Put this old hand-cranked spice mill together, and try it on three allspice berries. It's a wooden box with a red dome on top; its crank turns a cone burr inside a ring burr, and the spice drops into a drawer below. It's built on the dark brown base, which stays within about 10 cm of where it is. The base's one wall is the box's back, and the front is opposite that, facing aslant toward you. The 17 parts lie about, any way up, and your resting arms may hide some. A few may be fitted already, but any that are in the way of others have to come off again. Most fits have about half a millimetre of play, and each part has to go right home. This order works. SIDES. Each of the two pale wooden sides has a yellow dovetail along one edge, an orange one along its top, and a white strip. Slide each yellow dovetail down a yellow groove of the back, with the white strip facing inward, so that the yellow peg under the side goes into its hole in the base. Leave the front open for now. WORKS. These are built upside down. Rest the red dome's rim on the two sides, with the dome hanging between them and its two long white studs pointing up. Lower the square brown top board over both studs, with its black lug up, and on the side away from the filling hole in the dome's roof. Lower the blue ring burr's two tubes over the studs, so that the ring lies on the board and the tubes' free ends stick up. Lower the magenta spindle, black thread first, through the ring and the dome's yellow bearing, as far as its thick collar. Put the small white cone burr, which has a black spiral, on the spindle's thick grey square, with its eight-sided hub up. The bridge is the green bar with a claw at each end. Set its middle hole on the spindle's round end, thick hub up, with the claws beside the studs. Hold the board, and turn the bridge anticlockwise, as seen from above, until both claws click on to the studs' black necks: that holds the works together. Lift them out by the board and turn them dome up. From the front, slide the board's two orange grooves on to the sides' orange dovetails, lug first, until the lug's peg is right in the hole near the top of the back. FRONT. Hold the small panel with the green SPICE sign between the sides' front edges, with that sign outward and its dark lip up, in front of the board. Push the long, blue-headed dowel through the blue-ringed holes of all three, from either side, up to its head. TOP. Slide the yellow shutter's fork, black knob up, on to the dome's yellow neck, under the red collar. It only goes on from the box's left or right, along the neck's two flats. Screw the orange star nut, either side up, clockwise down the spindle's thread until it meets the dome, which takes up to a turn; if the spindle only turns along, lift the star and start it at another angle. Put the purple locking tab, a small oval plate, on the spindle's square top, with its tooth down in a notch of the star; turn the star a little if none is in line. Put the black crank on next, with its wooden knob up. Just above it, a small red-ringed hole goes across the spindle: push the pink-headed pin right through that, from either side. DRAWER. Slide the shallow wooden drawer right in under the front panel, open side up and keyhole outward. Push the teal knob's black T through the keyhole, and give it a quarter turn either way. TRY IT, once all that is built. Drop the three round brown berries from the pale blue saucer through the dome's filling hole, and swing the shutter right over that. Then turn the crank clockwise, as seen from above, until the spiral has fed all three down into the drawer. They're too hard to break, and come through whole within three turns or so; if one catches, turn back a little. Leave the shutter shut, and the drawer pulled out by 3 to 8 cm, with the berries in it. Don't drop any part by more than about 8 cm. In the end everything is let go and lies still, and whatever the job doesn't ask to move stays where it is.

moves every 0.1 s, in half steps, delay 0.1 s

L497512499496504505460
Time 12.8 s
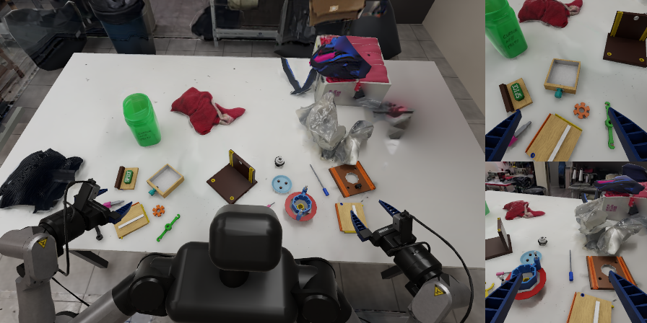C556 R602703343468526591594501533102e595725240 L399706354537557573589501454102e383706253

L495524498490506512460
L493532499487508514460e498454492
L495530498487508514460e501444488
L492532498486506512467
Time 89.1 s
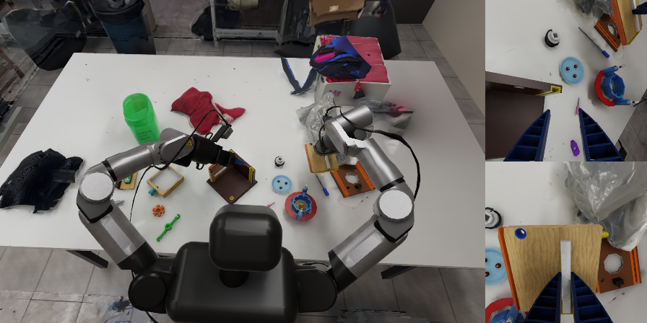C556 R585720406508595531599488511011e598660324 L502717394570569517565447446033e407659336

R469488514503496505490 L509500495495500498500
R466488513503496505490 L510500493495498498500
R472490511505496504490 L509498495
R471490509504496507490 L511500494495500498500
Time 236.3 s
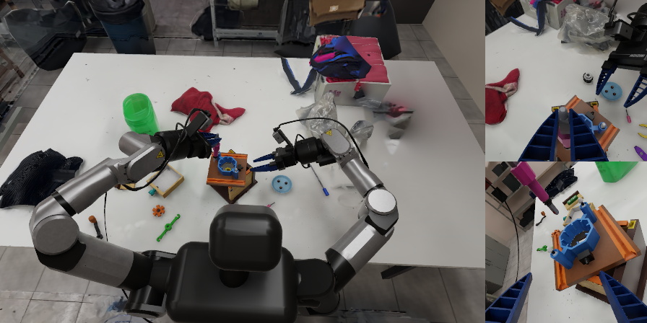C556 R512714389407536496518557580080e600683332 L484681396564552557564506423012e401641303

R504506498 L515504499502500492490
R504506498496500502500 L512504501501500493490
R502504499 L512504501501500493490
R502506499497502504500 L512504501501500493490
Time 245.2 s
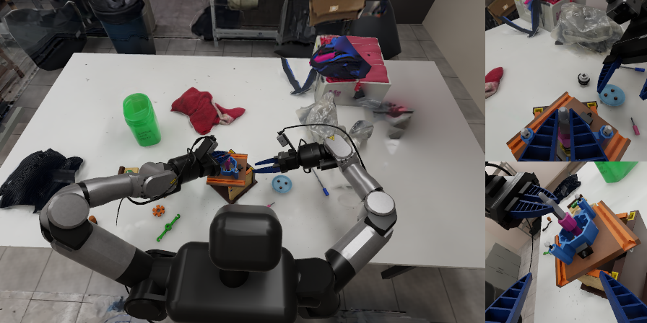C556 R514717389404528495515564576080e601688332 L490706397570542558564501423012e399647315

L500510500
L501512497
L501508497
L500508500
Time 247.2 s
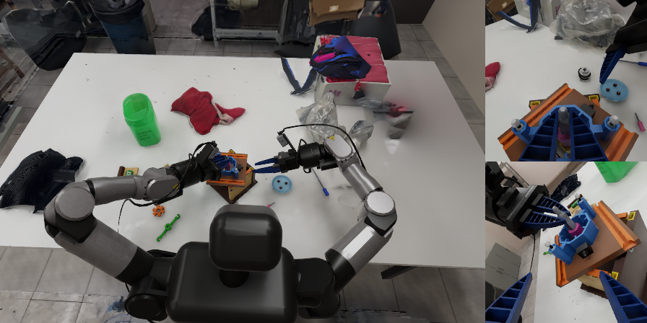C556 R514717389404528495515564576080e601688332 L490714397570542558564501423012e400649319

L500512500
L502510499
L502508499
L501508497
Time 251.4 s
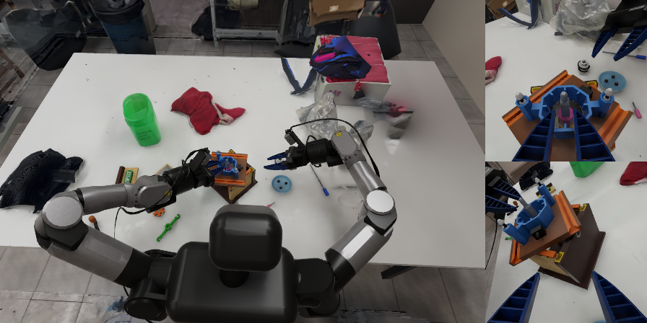C556 R527727401411545507529543586062e600686332 L484716393570542558564501423021e394652314

R518514517509500491500
R518514517509500491500
R518514517509502491500
R510508510506500494500
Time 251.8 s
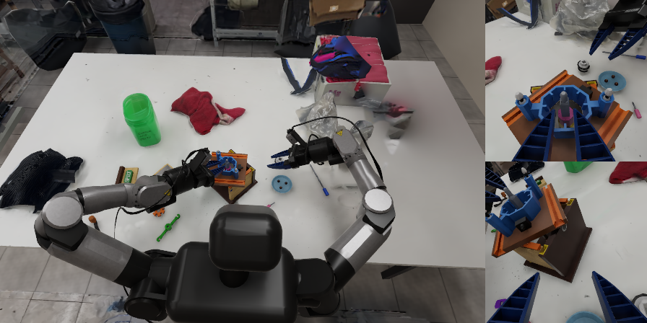C556 R531730404414550511532535588062e599686333 L484716393570542558564501423021e394652314

R512508510506500494500
R516512514507500492500
R518514517508500489500
R517514520509500491500
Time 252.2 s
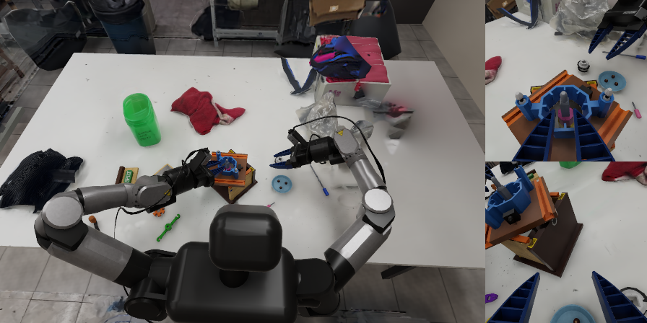C556 R534732407417554514534529590062e599686333 L484716393570542558564501423021e394652314

R517514518509500491500
R518516517506502490500
R511508512503500494500
R511508512506500494500
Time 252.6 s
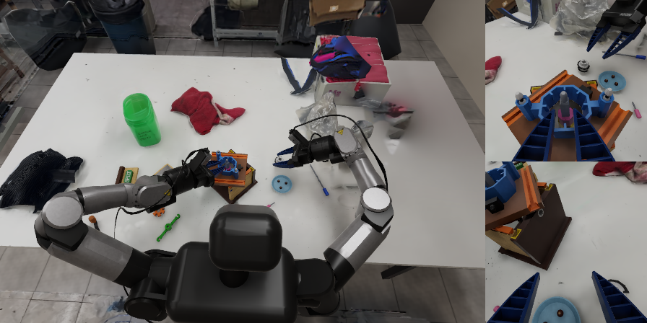C556 R537735410420558517536523591062e598686334 L484716393570542558564501423021e394652314

R516512514507500492500
R520516517508500489500
R518514517508500489500
R515512515507500492500
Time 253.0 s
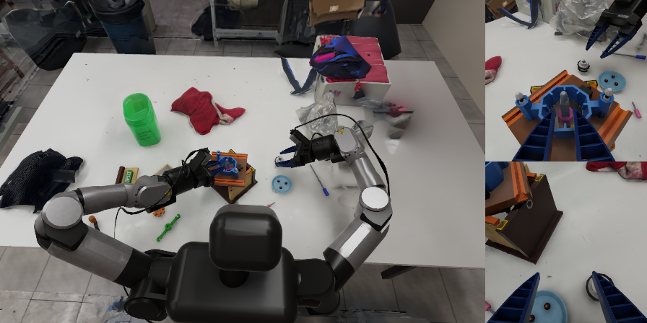C556 R541737413424562520537516592062e597686335 L484716393570542558564501423021e394652314

R515512515505500493500
R514512513505500493500
R511508512505498493500
R510508510505498493500
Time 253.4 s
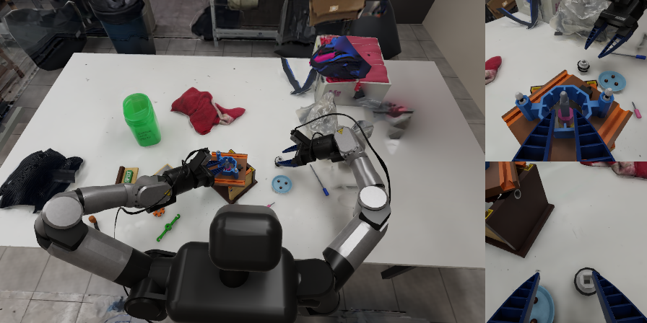C556 R544740416427565523537510592062e597686336 L484716392570542558564501423021e394652314

R509508509503500494500
R509508509
R506506508503500496500
R506506508503500494500
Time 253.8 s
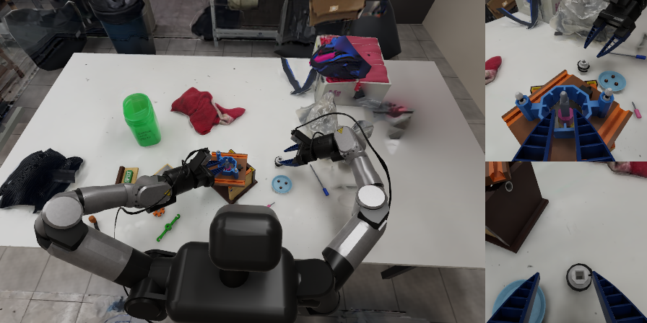C556 R546741418429566524538507592062e596686336 L484716392570542558564501423021e394652314

R506504506503498494500
R506502506
R506504506503500496500
R505506504
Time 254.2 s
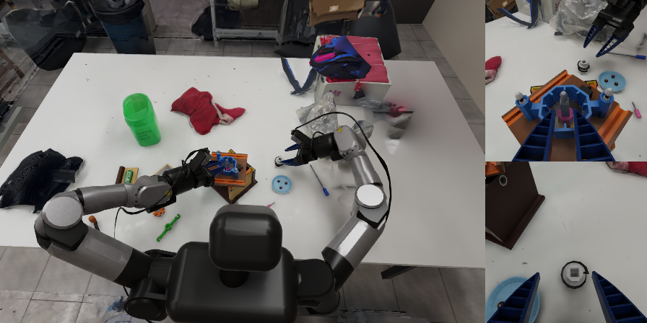C556 R547742419431568525537504593062e595686337 L484716392570542558564501423021e394652314

R506506503503500496500
R507506505
R507506505503500496500
R507506505
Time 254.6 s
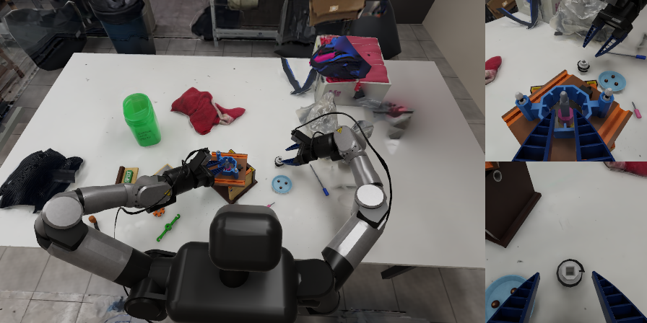C556 R548742420432569527538501593062e595686337 L484716392570542558564501423021e394652314

R506506503502498495500
R506506503
R503504505
R502502504
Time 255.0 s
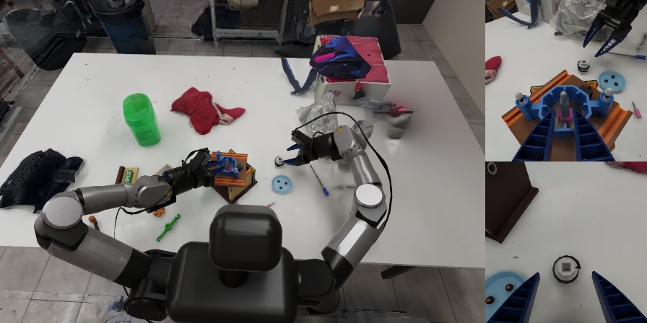C556 R550744421434570527537499593062e594686337 L484716392570542558564501423021e394652314

hold
hold
hold
R496508500
R494516501
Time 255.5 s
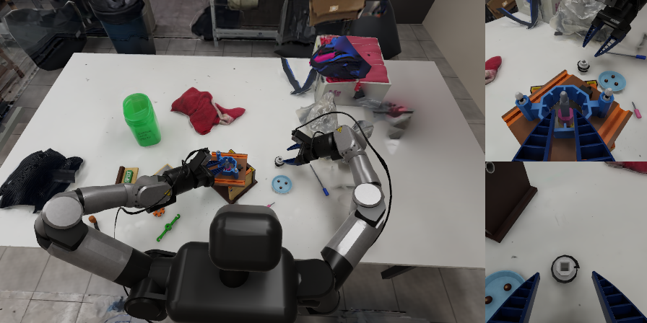C556 R550744422434570527537499593062e594687338 L484716392570542558564501423021e394652314

R492520502
R494522501498502501500
R494518501
R496516500
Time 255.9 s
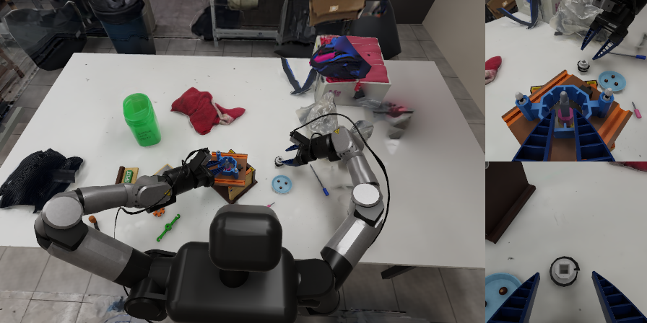C556 R549747422434570527538499593062e593688338 L484716392570542558564501423021e394652314

R494514501
R496514500
R498512501
R496510500
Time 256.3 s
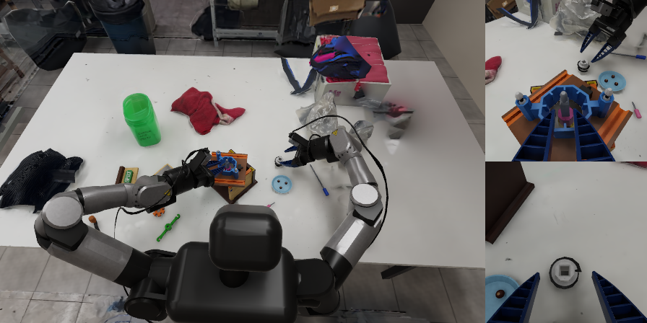C556 R548749422434570527538500593062e593689339 L484716392570542558564501423021e394652314

R494510501
R494510501
R494512501
R496512502498502501500
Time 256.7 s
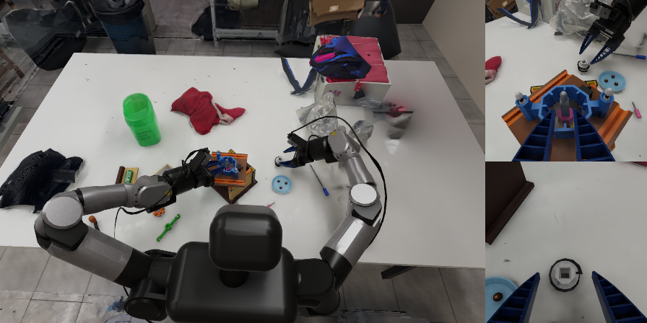C556 R547750423434570527538500593062e593690339 L484716392570542558564501423021e394652314

R496512502
R496510502
R494510501
R494510501
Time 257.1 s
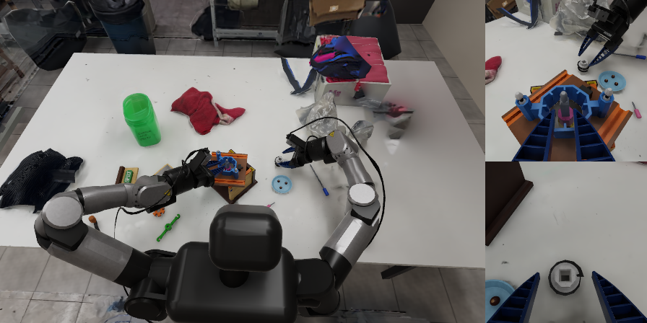C556 R546752423434570527538500592062e592690339 L484716392570542558564501423021e394652314

R496510500
R497508499
R500506500
R500504500498500501460
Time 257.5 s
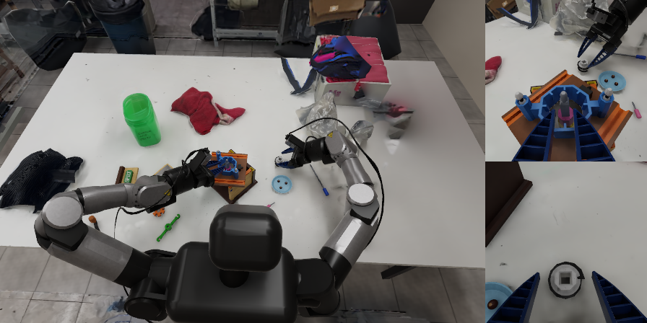C556 R545753423434570527538500592062e592691340 L484716392570542558564501423021e394652314

R500502500500500500460
R500502500500500500460
R501502497500500500471
R502502499500500500475
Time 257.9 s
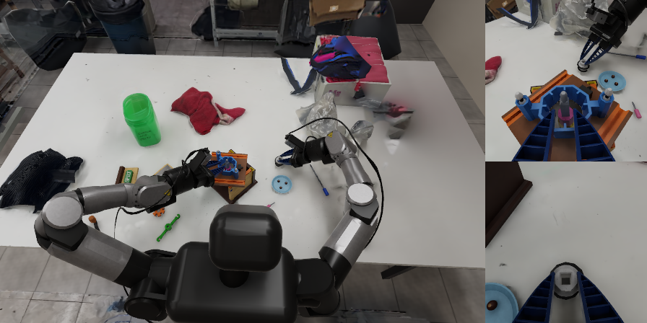C556 R545753424434570527538500592026e591691340 L484716392570542558564501423021e394652314

R500502500500500500475
R500502500498500501475
hold
hold
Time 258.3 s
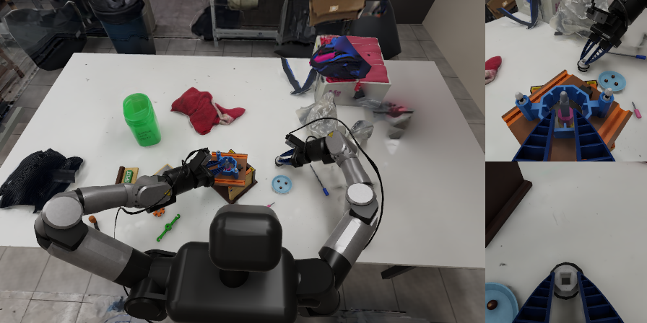C556 R545753424433569527538501592026e591691340 L484716392570542558564501423021e393653314

hold
hold
R499490498 L495498498503502494500
R497478499 L488496495506504490500
R497468499 L486496494507504487500
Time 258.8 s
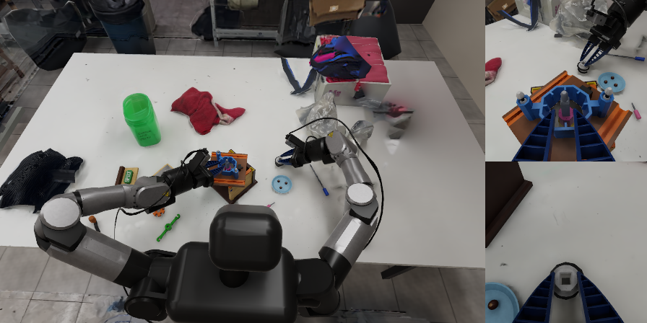C556 R545753423433570527538501592026e591691340 L483716392571539558563500423021e391656313

R496460502502502499490 L488494495509504486500
R496464502 L488496495507504487500
R491466500503502501490 L491498496506504490500
R487468498501504502490 L490498498504504491500
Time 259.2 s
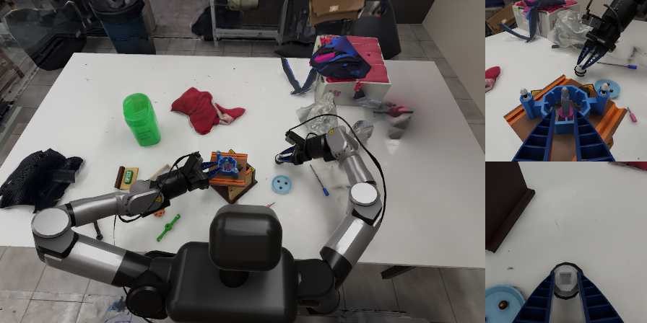C556 R544747423434570528539501592026e593688339 L481715391576529557560499420021e383667310

R486468496 L488496499504502491500
R486466496502504499490 L487496500507502492500
R487466498 L488496499507504492500
R486466496502502499490 L488498499507504492500
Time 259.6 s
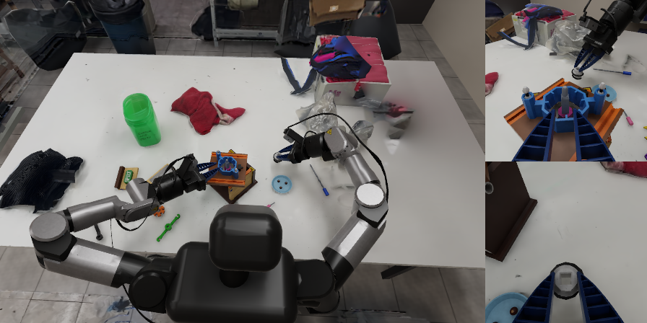C556 R542742422435570529542501591026e595684337 L479714390580522556558496419021e380672309

R487468498500504500490 L488498499507502492500
R484470495 L488500499505502493500
R483472493502504499490 L490498498505502493500
R481472494502506499490 L490498498505502493500
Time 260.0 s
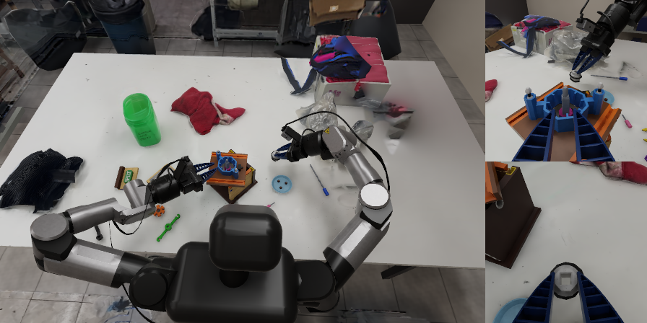C556 R539737420436570531545502589026e596680335 L478714389582515555556497417021e379673308

R480470492 L488498499505502493500
R480472492503504501490 L488498499505502493500
R481472494502506499490 L490498498505502493500
R482472491 L490500498504502491500
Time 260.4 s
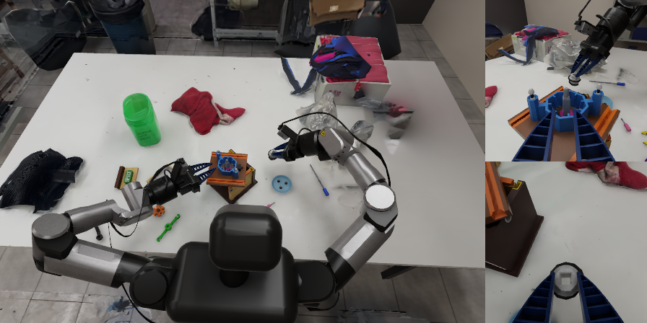C556 R535733419437570534548501588026e598677333 L476713389584508554554496416021e379673308

R484474495501502502490e504496495 L492500498503502494500
R484478495501504502490e506498494 L492502498503504494500
R479476491501504502490 L492498498505504493500
R476474490502504499490 L492502498505502493500
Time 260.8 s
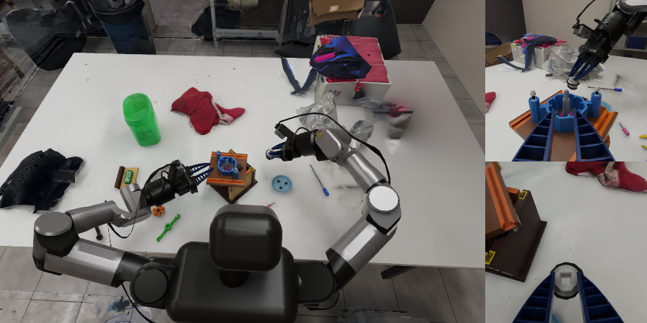C556 R532730417438571535551502586026e599675331 L474712388585501552552496415021e379674309

R478472493 L492500498505502493500
R477474492502502499490 L492500498503504494500
R478474493501504502490 L492500498505504493500
R477472492501504502490 L492500498505504493500
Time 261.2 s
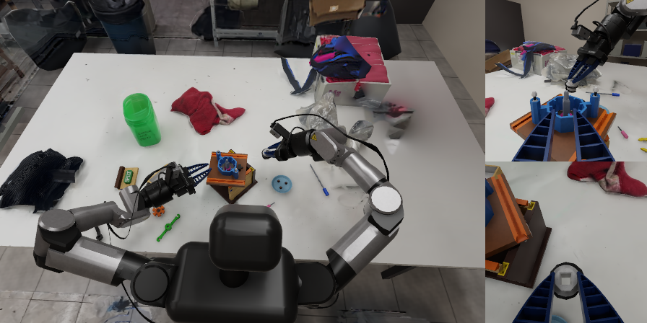C556 R527726415440571537553501585026e599672330 L472711387586495551550496414021e380674311

R486478494 L493502499503502494500
R483478493502504499490
R481478494
R476474490502502499490
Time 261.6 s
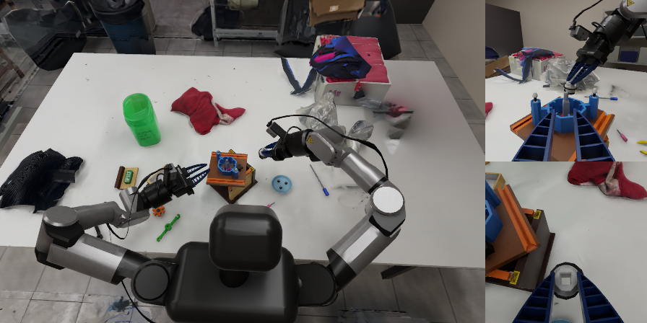C556 R524723413441571538556501583026e598670329 L471711387586490549549495413021e380675313

R477474492503504501490
R477474492503504501490
R479476491
R477476492500504500490
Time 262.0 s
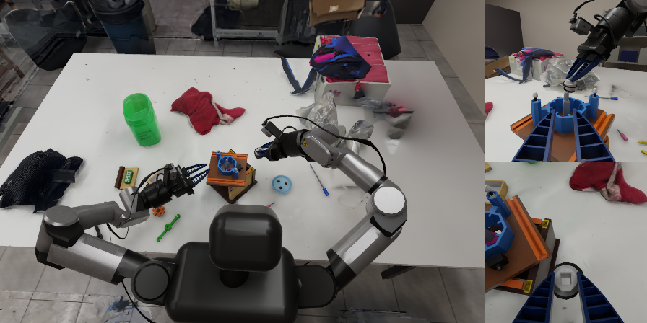C556 R519719411442571540558501582026e598667329 L471711387586490549549496413021e380675313

R481480494
R480478492502502499490
R478478493502504499490
R475476491e496494500
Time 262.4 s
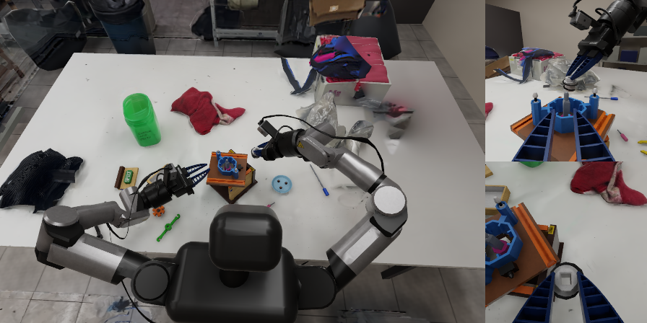C556 R516716410443571542560501580025e596664328 L471711387586490549549496413021e381674313

R474476489503504501490e496496502
R474476489
R474478489500502500490
R475474491500504500490
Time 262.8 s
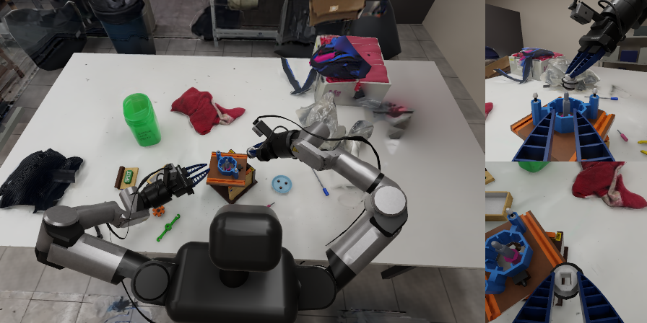C556 R512713408444571544563501578025e595663329 L471711387586490549549496413021e381674313

R479478491
R482482491502502499490
R479482491502504499490
R474480489503504501490e492500506
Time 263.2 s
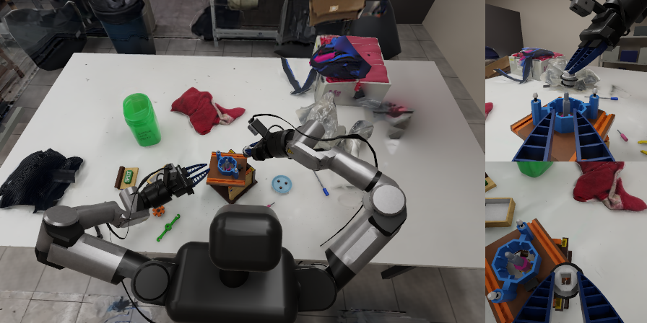C556 R508710406446571545565501576025e594661329 L471711387586490549549496413021e381674313

R474478489503504501490e493504508
R473480487501504502490
R473478487
R474476489500504500490
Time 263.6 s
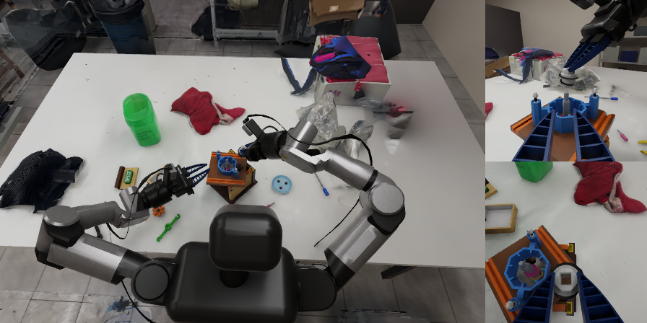C556 R504707404447570548567501574025e592661330 L471711387586490549549496413021e381674313

R479480491
R479484491502504499490e490506512
R479486491e491510514
R472486485501504502490
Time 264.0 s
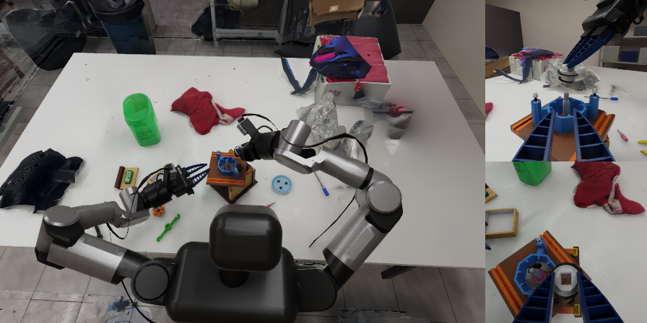C556 R499704402449570550570500571025e589659331 L471711387586490549549496413021e381674313

R476488490
R479488491503502501490
R485490492500504500490
R485488492500504500490e489508513
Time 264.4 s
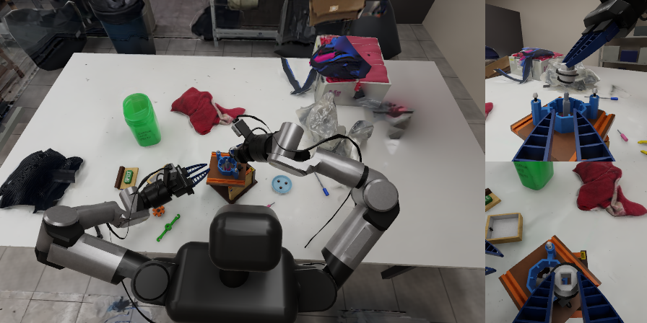C556 R495702400450570551572501569025e587659333 L471711387586490549549496413021e381674313

R486488494e490514515
R485490492501502502490
R487492493
R488492495500502500490
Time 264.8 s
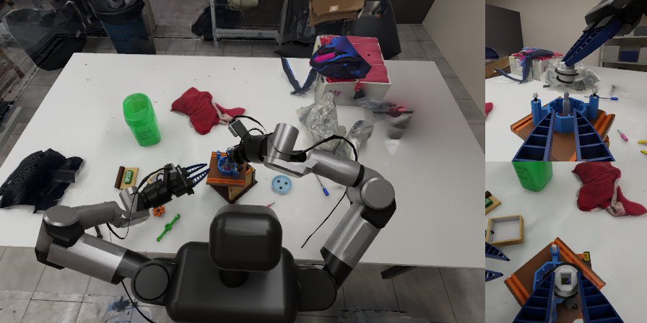C556 R493701399451570553574501568025e586660335 L471711387586490549549496413021e381674313

R492494498
R492496498503502501490e494512510
R492498498503504501490e495514512
R489502492
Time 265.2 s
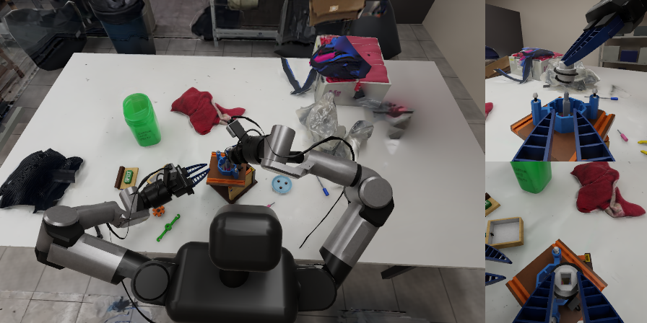C556 R492701399452569554575500566025e585660335 L471711387586490549549496413021e381674313

R491500496
R492500498500502500490
R492500498
R491500496500504500490
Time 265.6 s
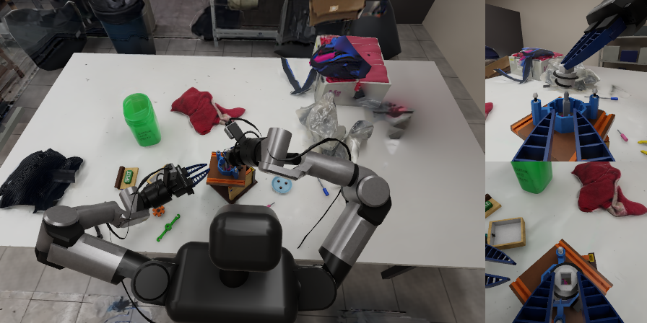C556 R490702398453569554576500565025e584662337 L471711387586490549549496413021e381674313

R493500495
R493500495e492510511
R495500498e492512511
R494500497
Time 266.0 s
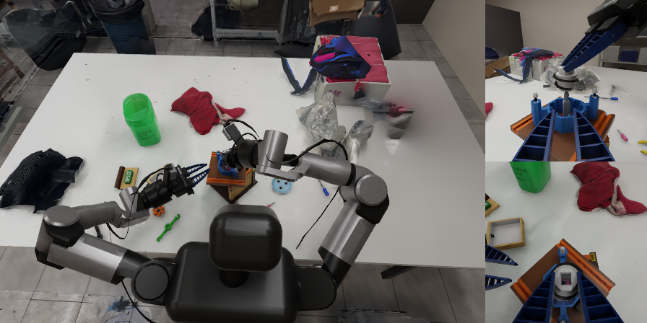C556 R488703397454569555577500564025e582662338 L471711387586490549549496413021e381674313

R497498499
R498496501
R498494501
R498494501
R500494500
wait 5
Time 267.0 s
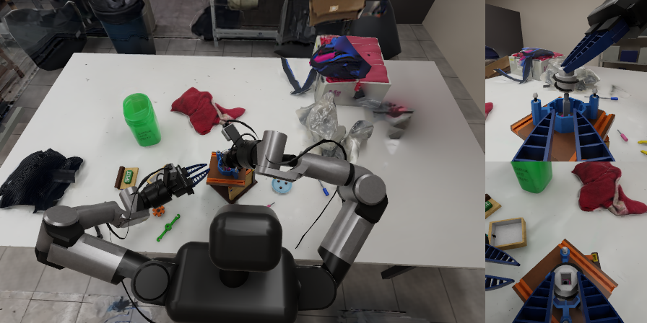C556 R488703397453569555577500564026e582663338 L471711387586490549549496413021e381674313

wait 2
R500500500500494500490
R500500500500492500490
R501502502498492501490
R501504502
R502504504
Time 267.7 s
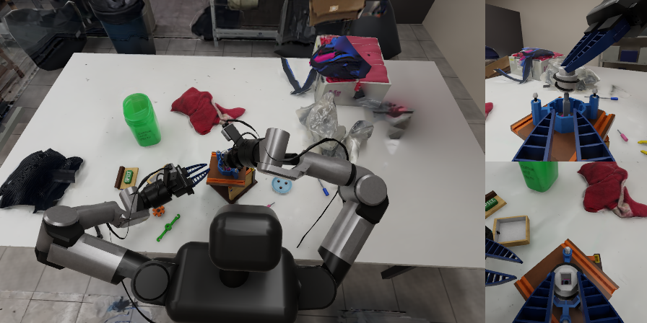C556 R488703396451570552573500568026e583664338 L471711387586490549549496413021e381674313

hold
hold
R500506500
R500508500
R500510500
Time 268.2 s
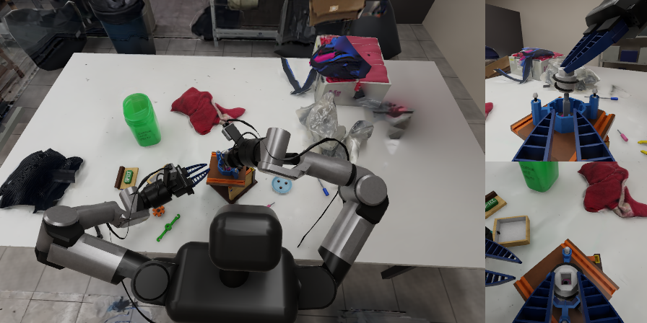C556 R488703397450569552573501568026e583664338 L471711387586490549549496413021e381674313

R500512500
R503514501
R503514501
R503514501
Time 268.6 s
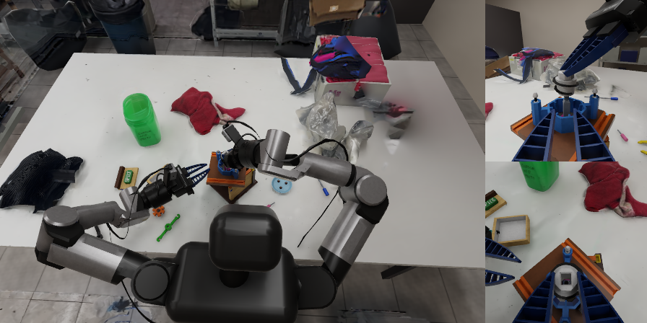C556 R488705397450569552573501569026e583665338 L471711387586490549549496413021e381674313

R500514500
R500514500
R502514499
R502514499
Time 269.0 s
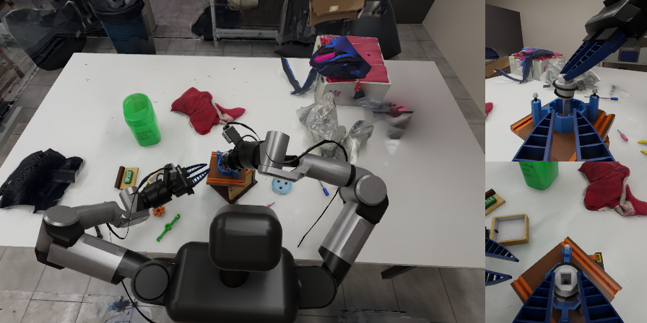C556 R488706397450569552573501568026e584665339 L471711387586490549549496413021e381674313

R503514501
R501514502
R501514502
R500514500
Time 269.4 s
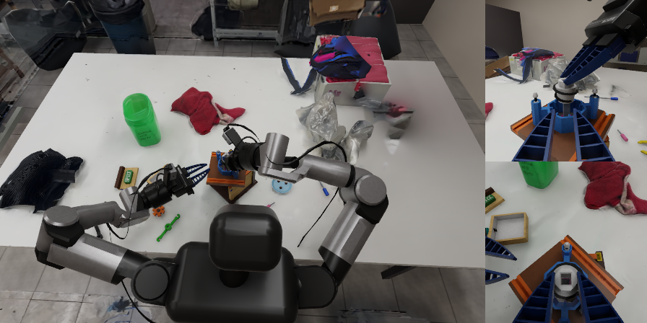C556 R488708397450569552573501568026e584666339 L471711387586490549549496413021e381674313

R502514499
R502514499
R502514499
R500514500e499514507
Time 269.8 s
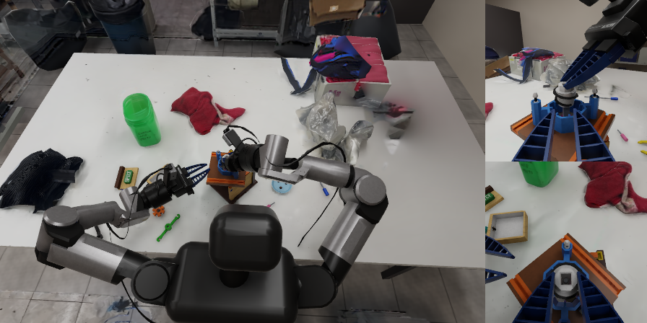C556 R488710397450569552573501569026e584667339 L471711387586490549549496413021e381674313

R500514500e499514507
R499512498
R499510498
R499512498
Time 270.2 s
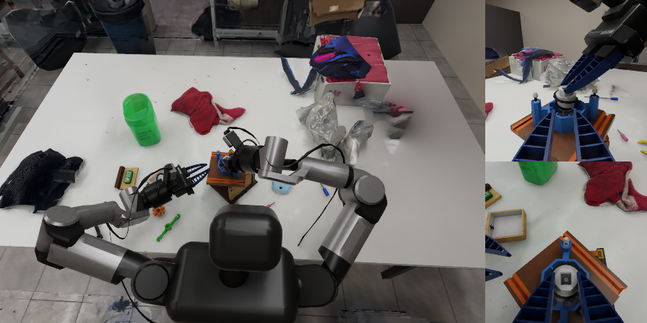C556 R488712397450569552573501568026e585669340 L471711387586490549549496413021e381674313

R499514498
R500514500
R500514500
R500514500
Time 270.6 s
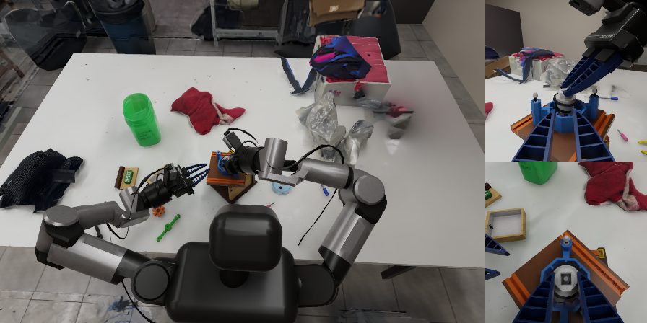C556 R488714397450569552573501568026e585670340 L471711387586490549549496413021e381674313

R501514497
R501514497
R500514500
R500516500
